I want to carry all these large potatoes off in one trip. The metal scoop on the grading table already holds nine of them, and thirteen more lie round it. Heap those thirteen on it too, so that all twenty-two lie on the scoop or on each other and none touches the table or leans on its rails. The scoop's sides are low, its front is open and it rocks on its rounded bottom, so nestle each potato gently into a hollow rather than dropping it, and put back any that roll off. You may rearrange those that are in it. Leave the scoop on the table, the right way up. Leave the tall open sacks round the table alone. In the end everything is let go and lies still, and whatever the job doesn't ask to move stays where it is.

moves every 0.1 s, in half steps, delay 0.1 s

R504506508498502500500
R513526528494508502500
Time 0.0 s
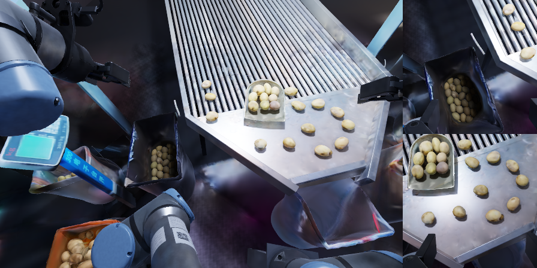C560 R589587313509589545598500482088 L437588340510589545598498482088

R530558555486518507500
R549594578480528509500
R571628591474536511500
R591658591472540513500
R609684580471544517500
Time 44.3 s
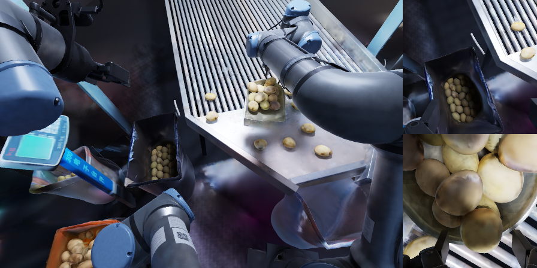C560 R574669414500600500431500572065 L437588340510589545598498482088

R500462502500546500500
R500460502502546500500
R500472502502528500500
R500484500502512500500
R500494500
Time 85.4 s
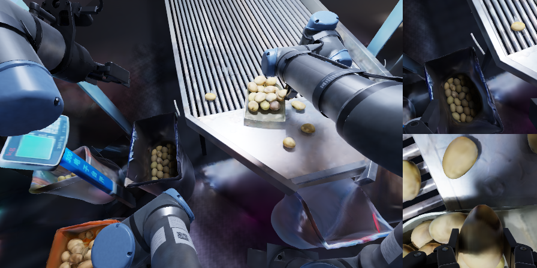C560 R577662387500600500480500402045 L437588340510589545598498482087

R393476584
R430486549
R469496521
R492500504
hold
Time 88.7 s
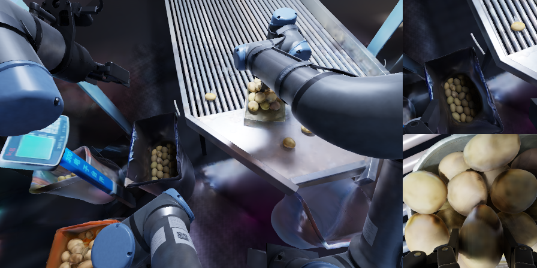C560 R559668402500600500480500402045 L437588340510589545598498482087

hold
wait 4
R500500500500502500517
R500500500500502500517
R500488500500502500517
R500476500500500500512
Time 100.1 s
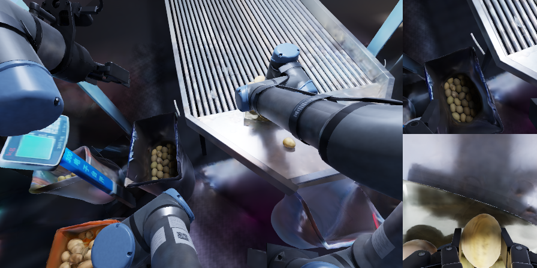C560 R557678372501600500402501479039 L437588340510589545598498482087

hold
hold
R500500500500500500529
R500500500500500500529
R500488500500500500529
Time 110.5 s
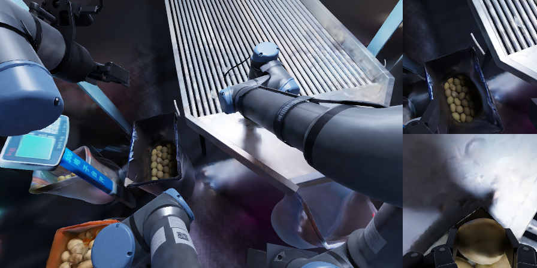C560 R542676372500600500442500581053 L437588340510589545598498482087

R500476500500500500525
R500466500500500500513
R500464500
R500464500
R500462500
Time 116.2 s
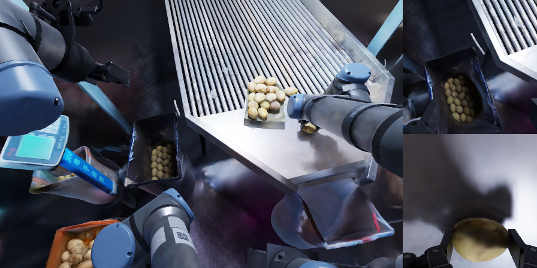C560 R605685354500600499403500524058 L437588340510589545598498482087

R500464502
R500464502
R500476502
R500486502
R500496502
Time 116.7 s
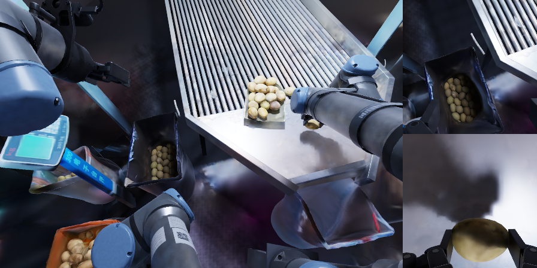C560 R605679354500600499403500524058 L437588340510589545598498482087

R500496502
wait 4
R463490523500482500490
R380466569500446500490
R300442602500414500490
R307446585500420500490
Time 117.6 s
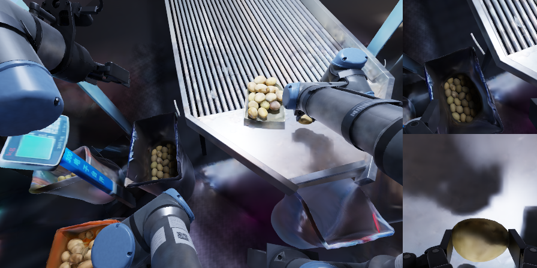C560 R593674362500600500400500505058 L437588340510589545598498482087

R393474540498456500490
R472498507498488500490
R502506498
R502504498
R502504498
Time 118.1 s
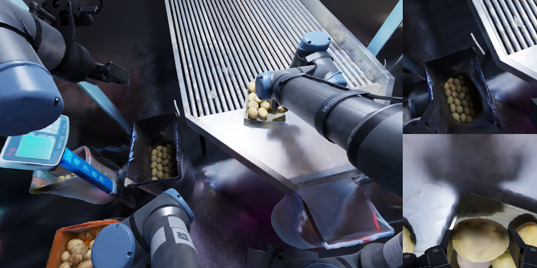C560 R574669370500600499403500478058 L437588340510589545598498482087

R502504498
R502504498
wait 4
R500506502
R498512504
R498516504
R498514504
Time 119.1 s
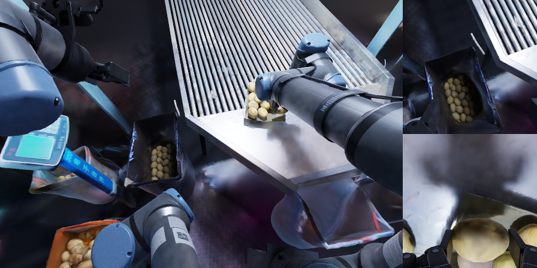C560 R574671370500600499402500478058 L437588340510589545598498482087

R500508502
R500508502
R500508500
R500510500
R500508500
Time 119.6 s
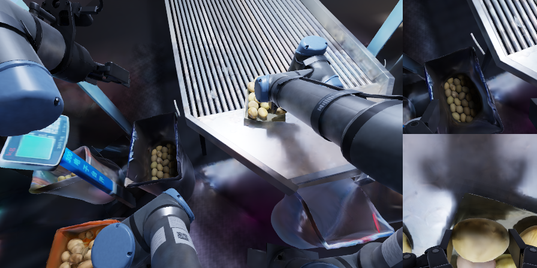C560 R574673370500600499402500478058 L437588340510589545598498482087

R500508500
R500508500
R500506500
R500506500
R500506500
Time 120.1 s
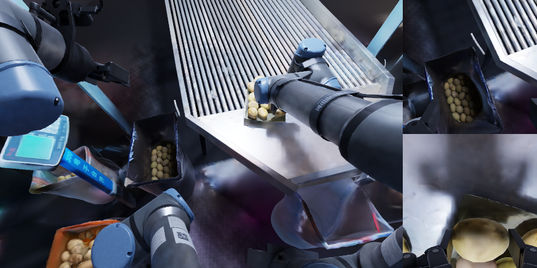C560 R574674370500600499402500478058 L437588340510589545598498482087

R500506500
R500504500
R500504500
R500506500
R500506500
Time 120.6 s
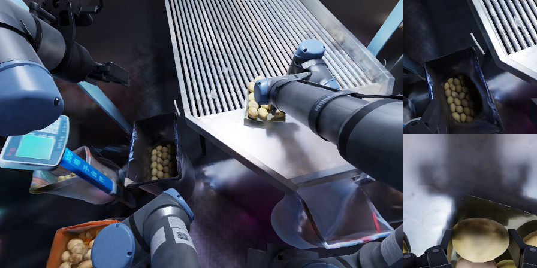C560 R574676370500600499402500478058 L437588340510589545598498482087

R500506500
R500506500
R500504500
hold
hold
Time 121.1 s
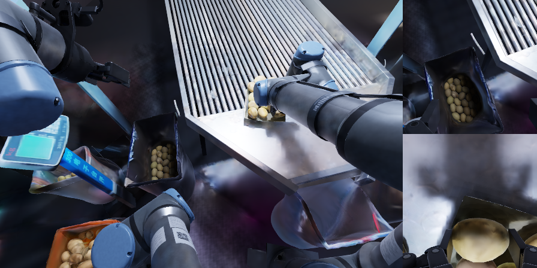C560 R574677370500600499402500478058 L437588340510589545598498482087

hold
hold
R500500500500500500514
R500500500500500500509
R500488500500500500509
R500476500
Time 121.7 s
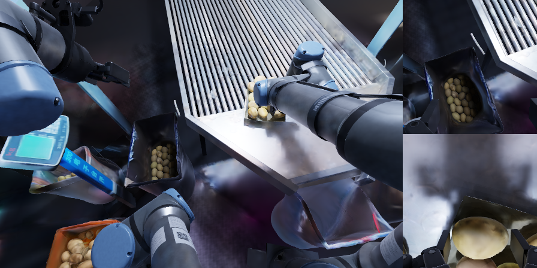C560 R574677370500600499402500478065 L437588340510589545598498482087

R500466502
R500462502
R500462502502482500500
R500462502502466500500
R500464504500454500500
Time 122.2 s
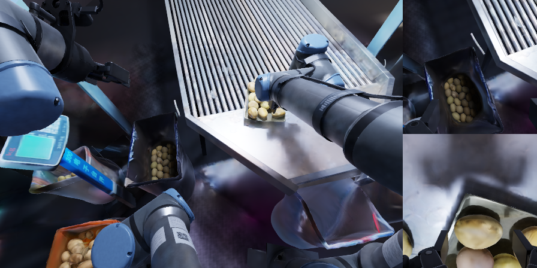C560 R574670370500600499404500472066 L437588340510589545598498482087

R500464504500456500500
R500474502500472500500
R500486502502488500500
R500496502
R500496502
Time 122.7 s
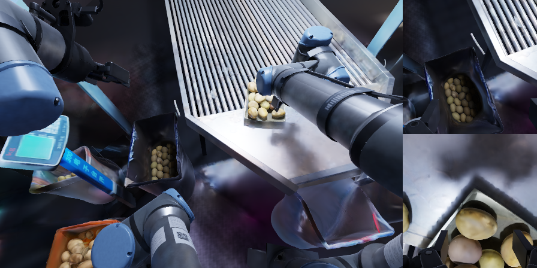C560 R574665370500600499413500451066 L437588340510589545598498482087

hold
hold
hold
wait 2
R502500506500498500500
R507498518500492500500
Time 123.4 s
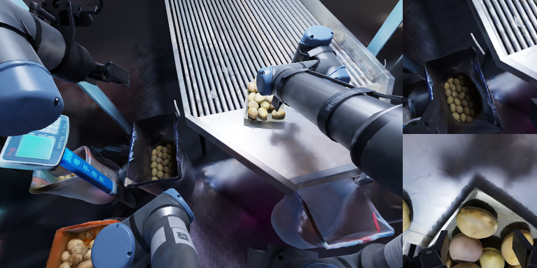C560 R574665370500600499413500451066 L437588340510589545598498482087

R515498537500482500500
R524500555500472500500
R533502569500466500500
R541504579500462500500
R547506582500458500500
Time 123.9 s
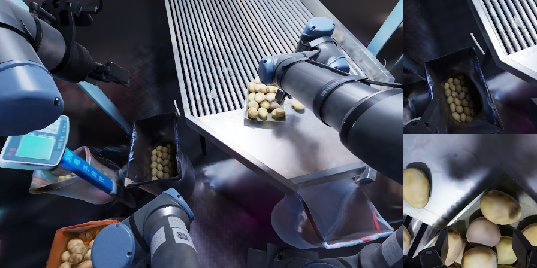C560 R578664381501600500424500436066 L437588340510589545598498482087

R553508586500454500500
R555510582498452500500
R557512578498454500500
R557516570500458500500
R552516560500462500500
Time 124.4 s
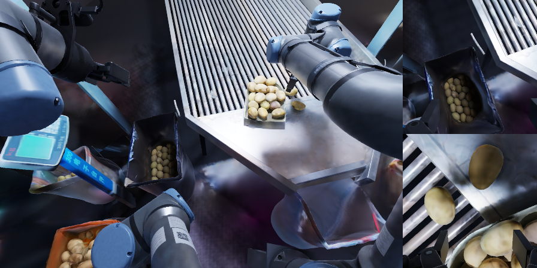C560 R590666400501600500451500413066 L437588340510589545598498482087

R546516550500468500500
R535512537498476500500
R525510521500486500500
R510506510500494500500
R504504502
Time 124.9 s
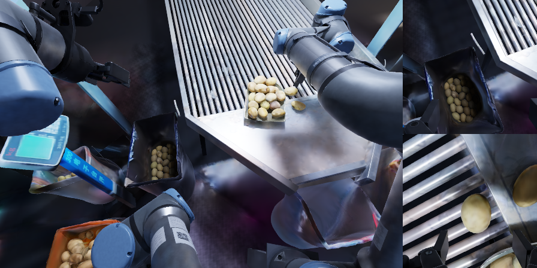C560 R599668409501600500470500405066 L437588340510589545598498482087

R502506500
R502504500
R502504500
R500504500
hold
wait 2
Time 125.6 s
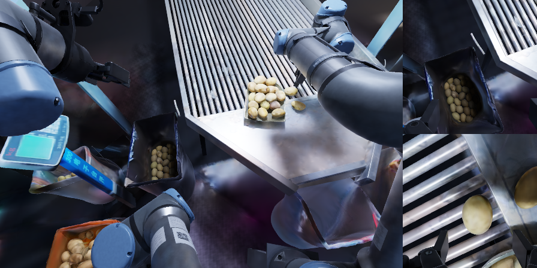C560 R599668409501600500470500404066 L437588340510589545598498482087

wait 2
R500540502
R500612502
R500642498
R500594494
R500530496
hold
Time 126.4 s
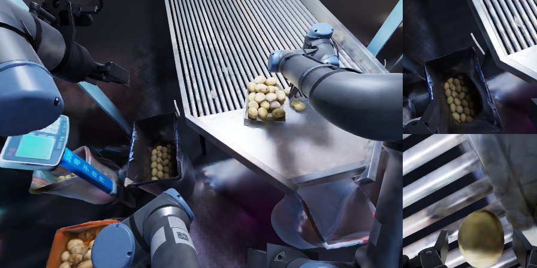C560 R599687409501600500470500405066 L437588340510589545598498482087

hold
hold
R500500500500502500460
R500498500500502500460
R500498500500500500460
R500498500500500500460
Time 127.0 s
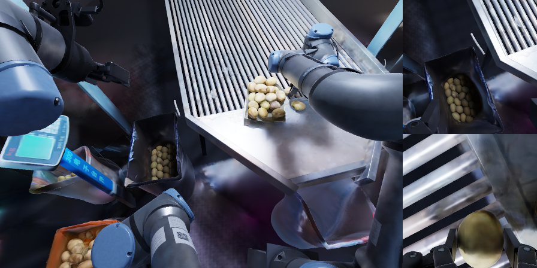C560 R599687409501600500470500405047 L437588340510589545598498482087

R500498500500500500460
R500498500500500500460
R500486500500500500460
R500474500
R500464502
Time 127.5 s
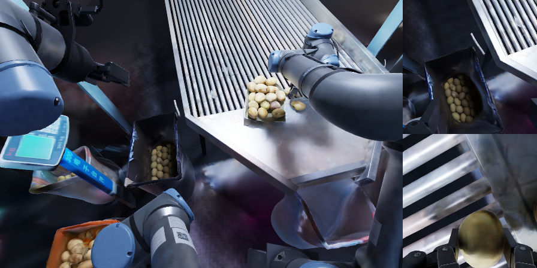C560 R599687408501600500470500405045 L437588340510589545598498482087

R500462502
R500464502
R500464502
R500464504
R500462504
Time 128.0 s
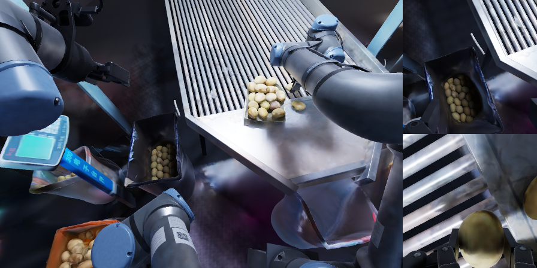C560 R599679408501600500470500405045 L437588340510589545598498482087

R500462502500496500490
R500464502500490500490
R500464502500486500490
R500464502502488500490
R500474502502492500490
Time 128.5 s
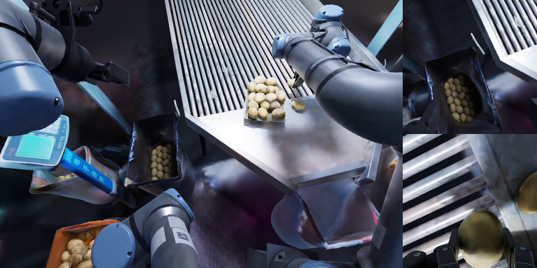C560 R599672408501600499475499403045 L437588340510589545598498482087

R500486502
hold
hold
hold
R458484510500486500490
R371452521500450500490
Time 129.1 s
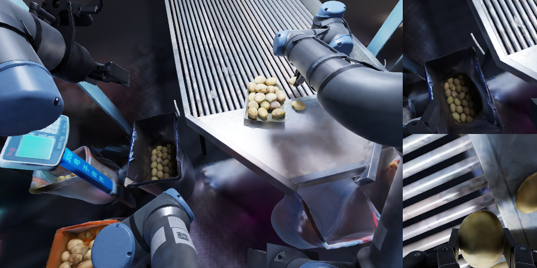C560 R598669409501600500479500402045 L437588340510589545598498482087

R289424524500418500490
R300428515502424500490
R392460504500460500490
R470488501500488500490
hold
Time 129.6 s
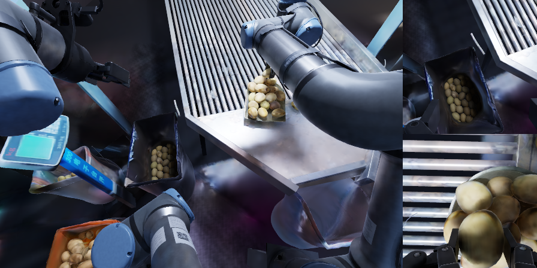C560 R566657412501600500521500402045 L437588340510589545598498482087

R500504500
R500504498
R500504498
R500504498
hold
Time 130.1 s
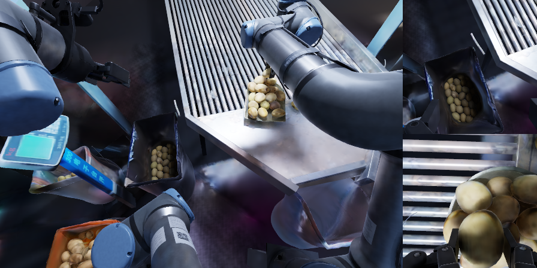C560 R566658412501600500521500402045 L437588340510589545598498482087

hold
R500508500
R500514500
R500518500
R502516500
R502514500
R502514500
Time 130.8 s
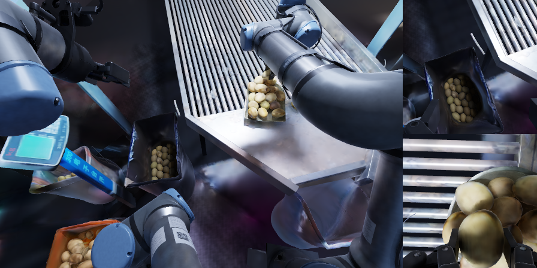C560 R566660412501600500522500402045 L437588340510589545598498482087

R500512500
R500512500
R500510500
R500510498
R500510498
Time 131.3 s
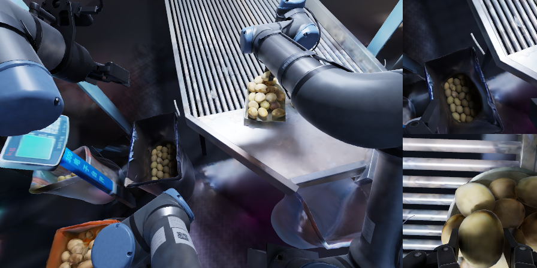C560 R566662412501600500522500402045 L437588340510589545598498482087

R500510498
R500508500
R500508500
R500508500
R500508500
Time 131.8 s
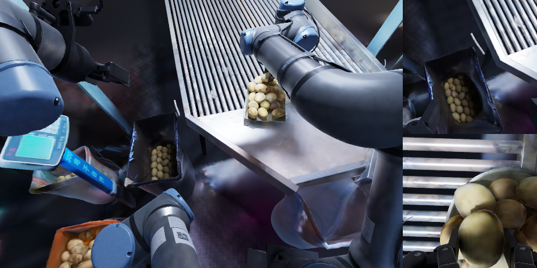C560 R566664412501600500522500402045 L437588340510589545598498482087

R500506500
R500506500
R500508500
R500508498
R500508498
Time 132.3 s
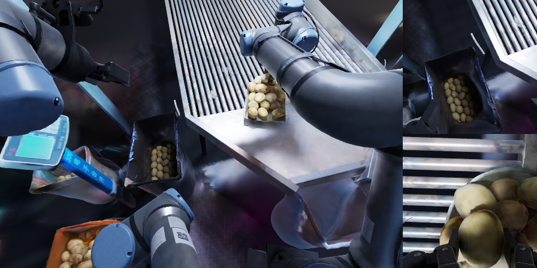C560 R566665412501600500522500402045 L437588340510589545598498482087

R500506498
hold
hold
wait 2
R500502500500502500537
R500500500500502500537
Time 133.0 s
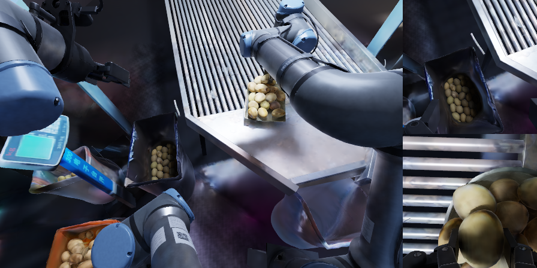C560 R566666412501600500521500402045 L437588340510589545598498482087

R500488500500500500537
R500476500500500500529
R500464502500500500517
R500458502502500500505
R500460502502486500500
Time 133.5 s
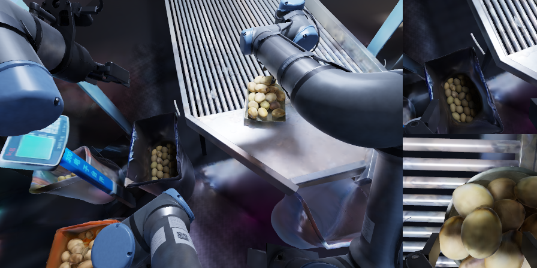C560 R566663411501600500521500402082 L437588340510589545598498482087

R500460502502474500500
R500460502500464500500
R500458502500464500500
R500472502502478502500
R500482502502492502500
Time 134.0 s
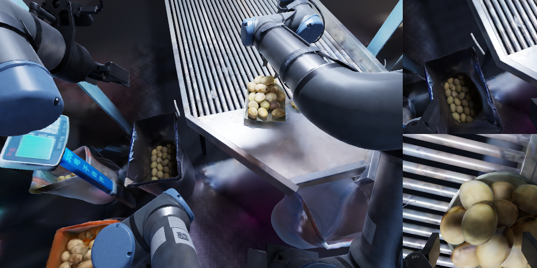C560 R567656411501600500541499409082 L437588340510589545598498482087

R500492500
R500494500
R500494502
R500494502
R500494500
hold
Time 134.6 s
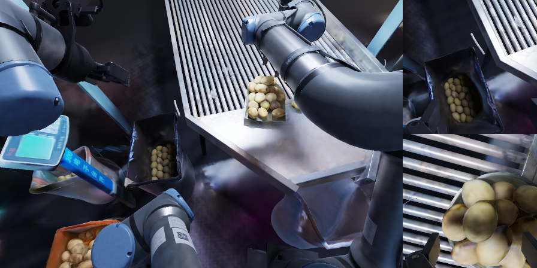C560 R566655412500600500542500409082 L437588340510589545598498482087

hold
hold
hold
R524510489
R583532459500496500500
R647556416500494500500
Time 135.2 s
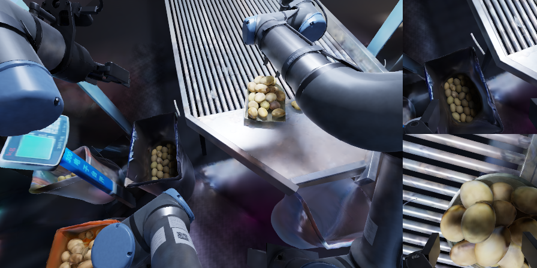C560 R569655410500600500542500409082 L437588340510589545598498482087

R682570379500492500500
R667568370
R616546400
R552522450
R512504488
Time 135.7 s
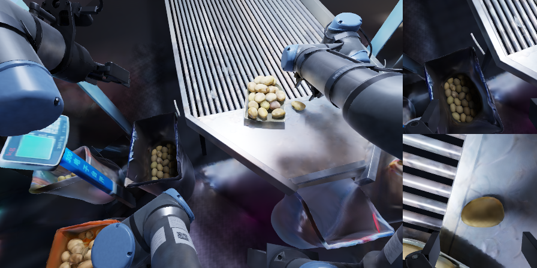C560 R602668387500600500546500411082 L437588340510589545598498482087

hold
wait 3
R500538504500496500500
R500612504
R500644500
R500598494
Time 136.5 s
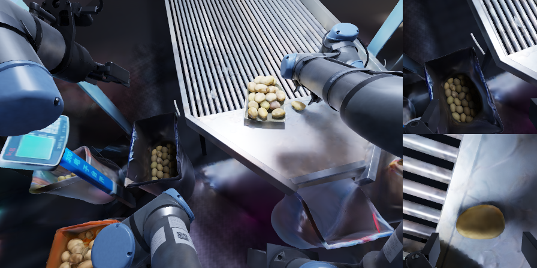C560 R602679387500600501547501412082 L437588340510589545598498482087

R500532496
R500504498
hold
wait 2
R500502500498498500460
R500502500500498500460
